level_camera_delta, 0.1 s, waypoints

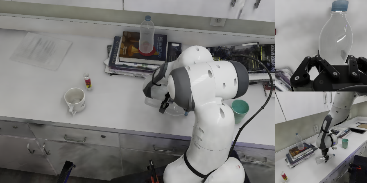R 131 1283 800, -14 99 7, -44 0 -90, 66. Camera 1300, 0 82 57, 100 0 0

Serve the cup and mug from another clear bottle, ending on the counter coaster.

R500453499500500500461
